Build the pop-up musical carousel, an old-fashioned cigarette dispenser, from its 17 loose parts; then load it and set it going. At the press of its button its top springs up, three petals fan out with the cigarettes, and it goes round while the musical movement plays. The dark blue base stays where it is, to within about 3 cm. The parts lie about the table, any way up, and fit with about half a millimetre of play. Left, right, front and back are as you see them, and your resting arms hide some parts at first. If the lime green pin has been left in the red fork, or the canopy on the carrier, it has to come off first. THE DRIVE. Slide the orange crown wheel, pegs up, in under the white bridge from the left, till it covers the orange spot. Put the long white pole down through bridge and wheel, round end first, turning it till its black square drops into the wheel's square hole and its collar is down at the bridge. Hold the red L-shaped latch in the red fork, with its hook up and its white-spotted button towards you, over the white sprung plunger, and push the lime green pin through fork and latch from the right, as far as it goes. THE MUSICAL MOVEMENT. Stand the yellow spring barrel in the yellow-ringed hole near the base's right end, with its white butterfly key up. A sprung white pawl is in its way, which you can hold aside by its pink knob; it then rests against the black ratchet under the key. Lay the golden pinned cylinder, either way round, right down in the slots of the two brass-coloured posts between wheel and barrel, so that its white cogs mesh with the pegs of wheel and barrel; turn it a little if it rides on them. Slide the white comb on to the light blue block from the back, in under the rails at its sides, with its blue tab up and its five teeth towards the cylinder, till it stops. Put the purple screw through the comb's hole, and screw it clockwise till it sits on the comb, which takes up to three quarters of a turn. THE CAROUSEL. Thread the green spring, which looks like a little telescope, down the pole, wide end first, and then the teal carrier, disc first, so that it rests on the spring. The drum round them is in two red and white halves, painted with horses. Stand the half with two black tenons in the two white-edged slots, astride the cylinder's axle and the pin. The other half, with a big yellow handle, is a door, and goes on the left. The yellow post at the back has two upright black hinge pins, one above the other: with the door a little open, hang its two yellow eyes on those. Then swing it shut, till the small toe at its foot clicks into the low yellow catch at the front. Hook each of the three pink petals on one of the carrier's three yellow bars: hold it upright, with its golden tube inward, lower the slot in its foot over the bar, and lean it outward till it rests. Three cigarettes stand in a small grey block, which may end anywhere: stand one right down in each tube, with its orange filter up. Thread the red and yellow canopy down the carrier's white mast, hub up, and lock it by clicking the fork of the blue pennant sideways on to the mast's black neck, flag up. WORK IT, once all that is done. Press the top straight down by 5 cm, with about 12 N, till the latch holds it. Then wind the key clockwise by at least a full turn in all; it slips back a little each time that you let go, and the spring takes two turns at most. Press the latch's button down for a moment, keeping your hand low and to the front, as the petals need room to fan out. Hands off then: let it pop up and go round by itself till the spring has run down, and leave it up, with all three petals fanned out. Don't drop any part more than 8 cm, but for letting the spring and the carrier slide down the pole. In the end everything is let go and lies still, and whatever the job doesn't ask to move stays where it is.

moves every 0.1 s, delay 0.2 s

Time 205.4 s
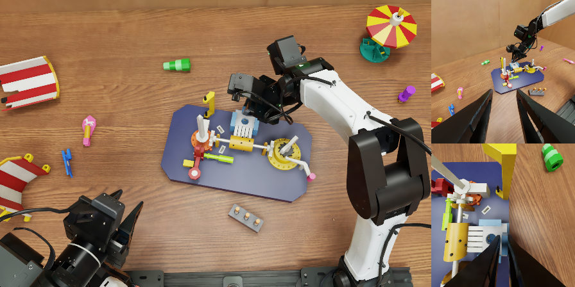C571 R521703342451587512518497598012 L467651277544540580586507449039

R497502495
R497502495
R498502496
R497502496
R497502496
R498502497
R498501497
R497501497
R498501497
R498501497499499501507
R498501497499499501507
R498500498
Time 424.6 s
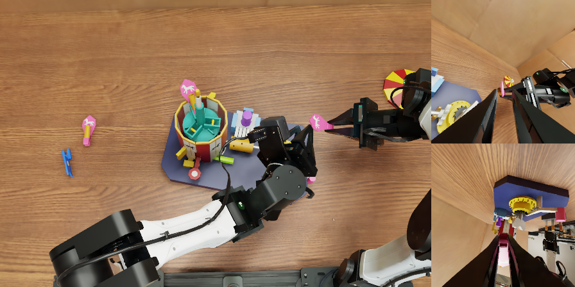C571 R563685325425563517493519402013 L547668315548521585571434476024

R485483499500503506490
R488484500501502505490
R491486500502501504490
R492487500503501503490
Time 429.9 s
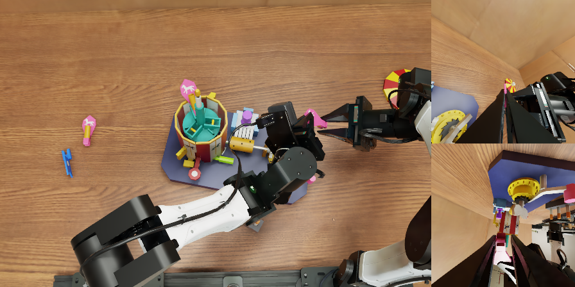C571 R559680322420558517489513401024 L551670322546525585574436479002

R528482505508499497500 L462484505504496515498
R514493508514494494500 L463484504504497516498
R502500507516491492500 L460489502502497521498
R501500505514493493500 L464492502502497518498
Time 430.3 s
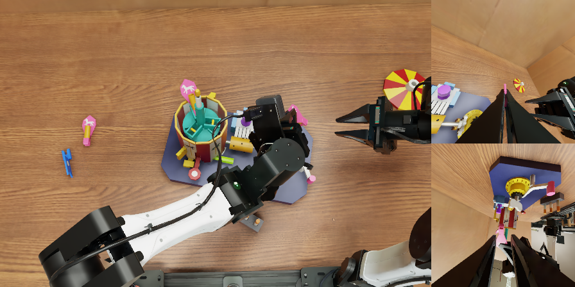C571 R566673321420558519489518402025 L540665323540531586583448480002

R497500501515492493500 L463485502503497517498
R493501498516491492500 L459486501502498520498
R494502498512493493500 L465487502502498516498
R493502498512493493500 L464481504503498516498
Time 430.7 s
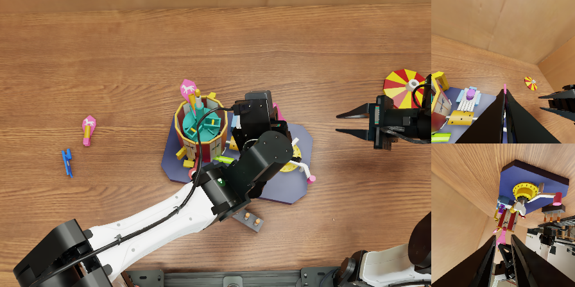C571 R565673322423559524499536407025 L529665323532540586592466481002

R493503499514492493500 L461483503501499519498
R493504498511493494500 L467482503502499516498
R493503498512492493500 L468473505503500514498
R492504498515491492500 L465472504502501516498
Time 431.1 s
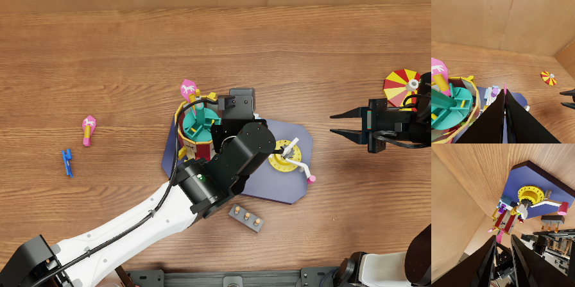C571 R562673322425560527508549413025 L517664324523547585597483483002

R494503498511493493500 L471476504502501513498
R493503498512493493500 L480477503503502509498
R492504500515492492500 L484481501502502509498
R489505498518490491500 L484488501501501508498
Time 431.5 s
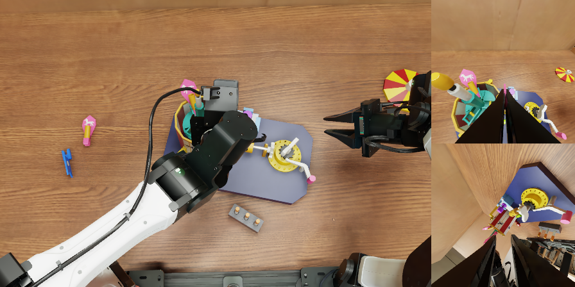C571 R559673322426561530519561423025 L508659324516550585598497483002

R488504498518490491500 L487490502502501506498
R488505498519490490500 L492497501502501504498
R489505499519490490500 L495504500502501503498
R489505498518490490500 L496505499
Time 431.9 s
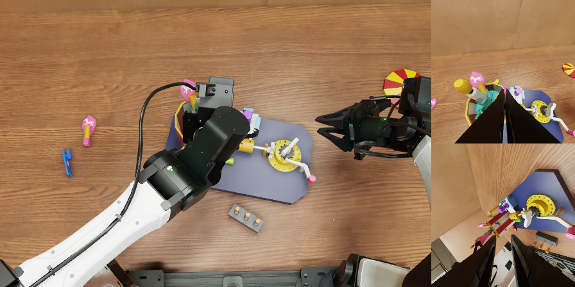C571 R554673321428560536532574441025 L504659325513552585598504482002

R490506499518490490500 L495506498
R489506499519490490500 L495503498
R489506499519490490500 L495501498
R489506499519490490500 L495502498
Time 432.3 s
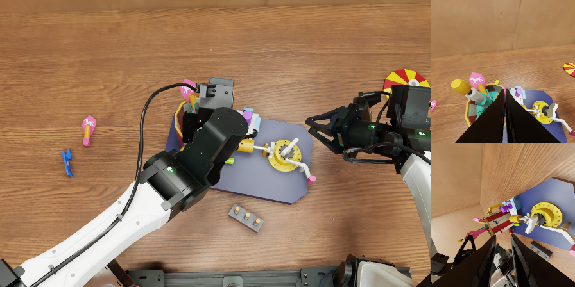C571 R549673321429557541545582464025 L505660325514551585598504481002

R489506500519491489500 L495502498
R489506500519491489500 L496501499
R490506500519491489500 L497499500
R490506501519491489500 L498499500
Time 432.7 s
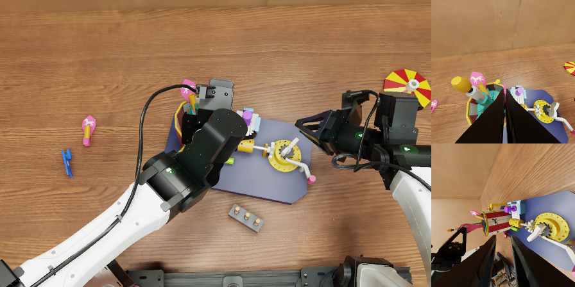C571 R544674320429554545555583489025 L504661325514551585598505481002

R490507501519491489500
R490507501520491489500
R490507500520491489500
R490507500520491489500
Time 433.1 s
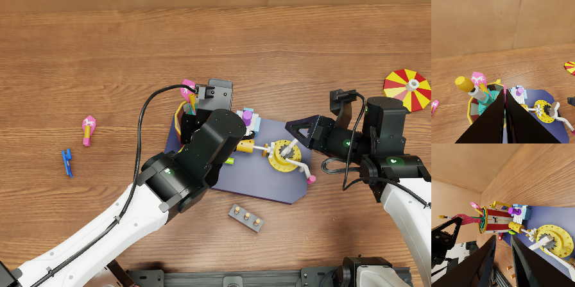C571 R539674320428550549562577514025 L504660325514551585598506481002

R489506501520492489500
R489506502520492489500
R490507501520492489500
R490507502520492489500
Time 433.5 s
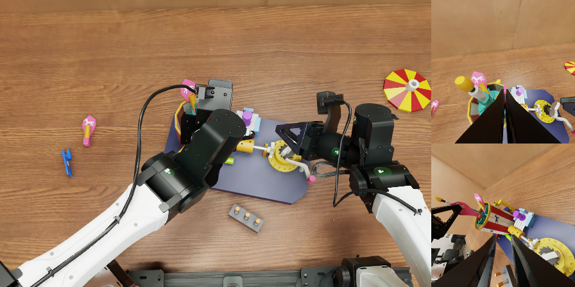C571 R534675319426544551566565538025 L504660325514551585598506481002

R490507502520492489500
R490507502519492489500
R492510502515494490500
R494512503512495491500
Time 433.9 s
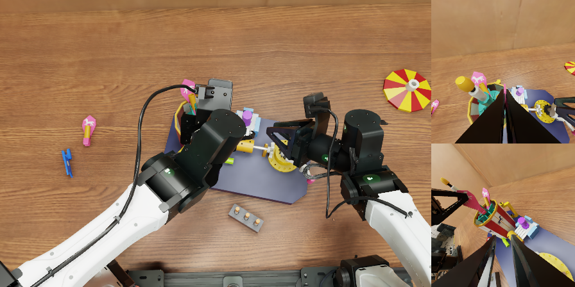C571 R530674319424538553565547559025 L504660325513551585598506481002

R495513503511496491500
R494512503511496492500
R494512503511496492500
R496512504507497493500
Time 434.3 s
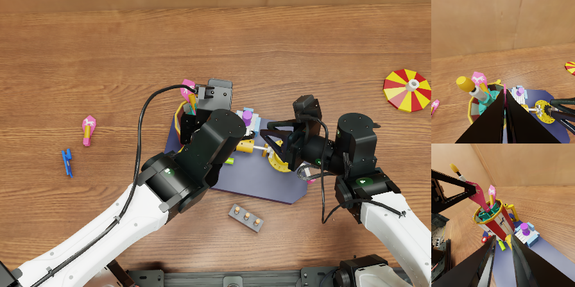C571 R527675318423535553563532571025 L503660325513551585598506481002

R499512504503499495500
R501510504501501496500
R502509504500502497500
R502509504499502498500
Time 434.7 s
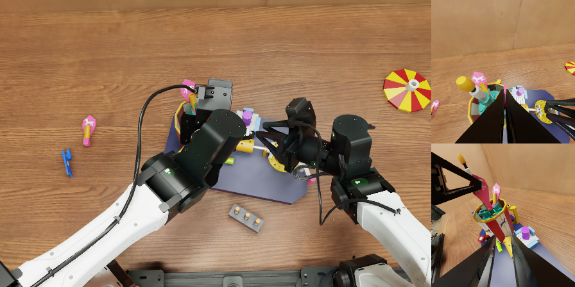C571 R525676318422534553561524575025 L503660325513551585598506481002

R502509504498502498500
R502508503
R501505502
R501502501
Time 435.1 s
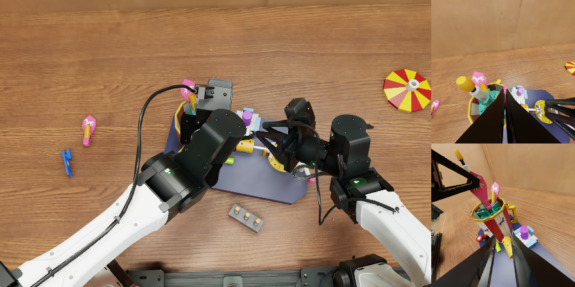C571 R526677319423535553562523575025 L503660325513551585598506481002

hold
hold
hold
hold
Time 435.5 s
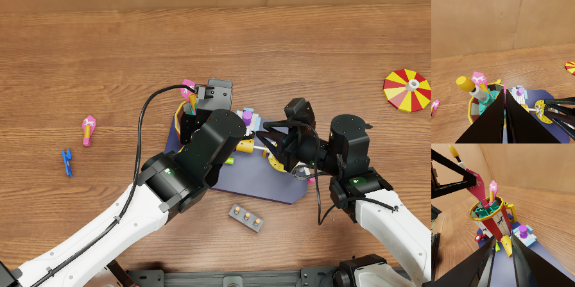C571 R526678319424536554563523574025 L503660325513551585598506481002

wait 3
L500503499501500499498
L501506498503500499498
L500507497
L500507497
